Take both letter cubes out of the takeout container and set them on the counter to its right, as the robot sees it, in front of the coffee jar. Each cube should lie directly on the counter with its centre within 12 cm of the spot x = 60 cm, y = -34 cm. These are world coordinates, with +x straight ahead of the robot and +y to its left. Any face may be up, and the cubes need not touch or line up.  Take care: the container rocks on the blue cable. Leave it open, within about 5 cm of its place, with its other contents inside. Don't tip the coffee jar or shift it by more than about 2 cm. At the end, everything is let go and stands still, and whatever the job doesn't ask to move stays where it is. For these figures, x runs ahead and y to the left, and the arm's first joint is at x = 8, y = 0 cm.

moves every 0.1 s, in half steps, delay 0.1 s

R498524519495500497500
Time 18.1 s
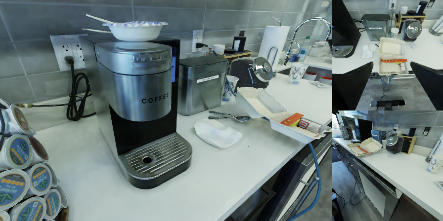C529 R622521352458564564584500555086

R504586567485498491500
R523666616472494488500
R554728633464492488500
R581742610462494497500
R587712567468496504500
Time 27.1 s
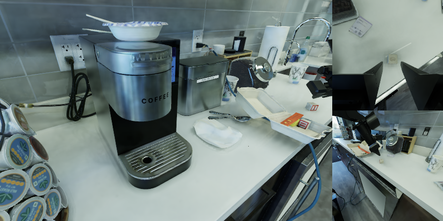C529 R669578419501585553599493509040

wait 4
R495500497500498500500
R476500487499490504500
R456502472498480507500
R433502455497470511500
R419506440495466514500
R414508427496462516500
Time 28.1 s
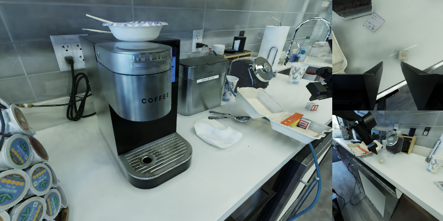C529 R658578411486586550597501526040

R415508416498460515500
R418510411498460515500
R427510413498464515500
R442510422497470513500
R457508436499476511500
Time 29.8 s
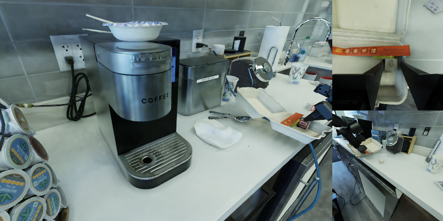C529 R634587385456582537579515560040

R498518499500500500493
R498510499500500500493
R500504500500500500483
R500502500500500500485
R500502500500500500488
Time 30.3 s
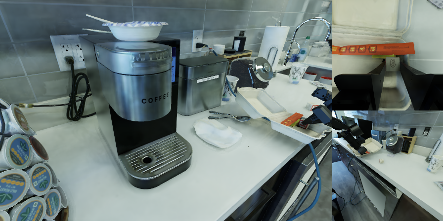C529 R634589385456582537578515560027

R500500500500500500491
R500502500500500500491
R500500500500500500491
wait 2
R502488501
R505474503
R510454506500504500490
R511440510500506500490
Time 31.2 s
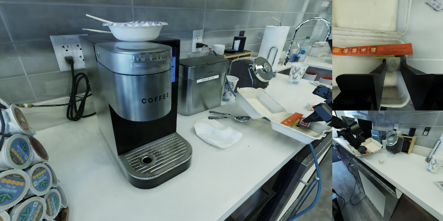C529 R635585386456582537579516559026

R515430521500516502490
R517428529500524502490
R516440531500524500490
R515450529500520500490
R510474516500512500490
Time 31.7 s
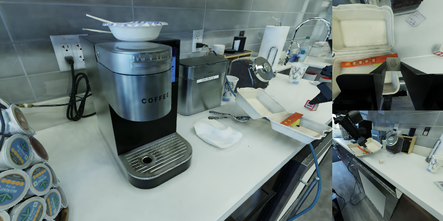C529 R639569392463582544588516546026

R503490505
hold
hold
hold
R504506516499506496490
R522526554500520490490
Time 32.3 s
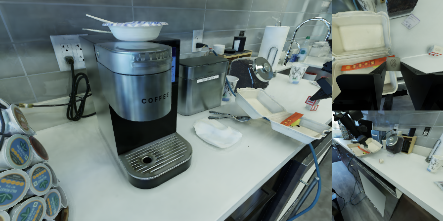C529 R639568394464582545589515543026

R544554596497540480490
R560574619500554473490
R566578618503558472490
R558570595505550478490
R539546558505534486490
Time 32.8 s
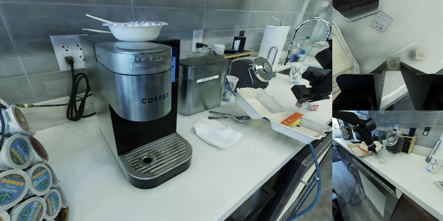C529 R653586419502586552600495504026

R516518523502514493490
R503502505
hold
hold
hold
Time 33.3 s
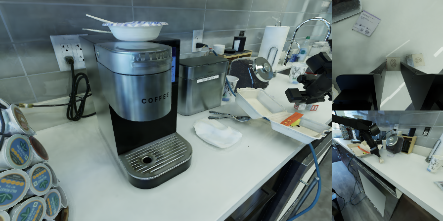C529 R655588422508585552600492497026

hold
R500504500
R500508500
R502510500
R500510500
R498506500
hold
R500504500
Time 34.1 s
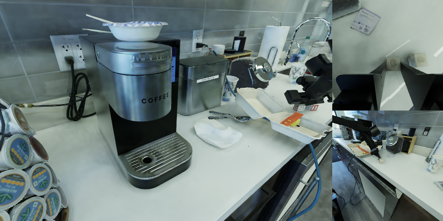C529 R655590422508585552600492497026

R502508500
R500510500
R500500500
R500500500
hold
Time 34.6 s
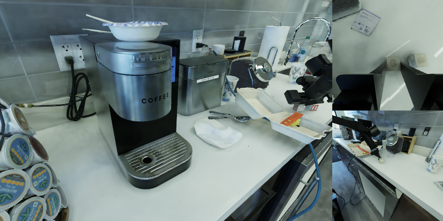C529 R655590422508585553600492497026

R500504500
R500504500
R500504500500500500514
R500502500500500500514
R500504498500500500510
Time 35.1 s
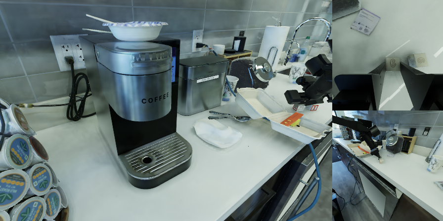C529 R655591422508585552600492497041

hold
hold
hold
hold
hold
R499488496
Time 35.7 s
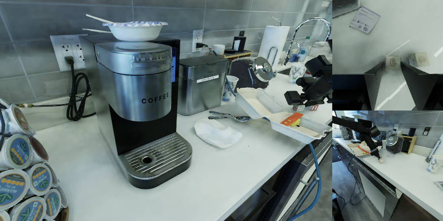C529 R655591422508585552600492497039

R500474492
R501452485500500500512
R500438482500500500512
R497430470500500500523
R499430461500500500516
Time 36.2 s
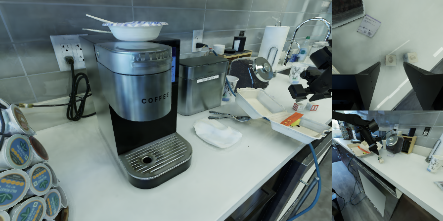C529 R655579418508585552600492498059

R501440461500500500509
R501450463
R501474479
R501492494
hold
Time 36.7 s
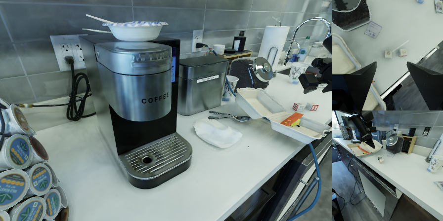C529 R654569411508585553600492498069

hold
hold
hold
hold
hold
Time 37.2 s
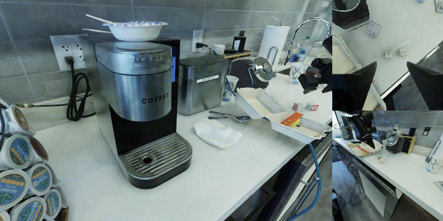C529 R654569411508585553600492498069

hold
hold
hold
hold
hold
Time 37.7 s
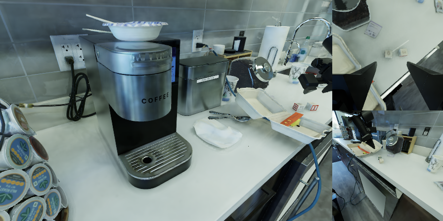C529 R654569411508585553600492498069

hold
hold
hold
hold
hold
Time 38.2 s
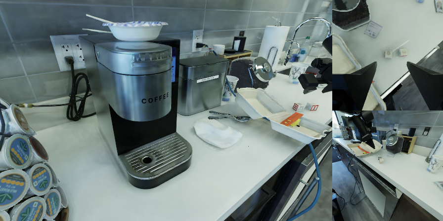C529 R654569411508585553600492498069

done
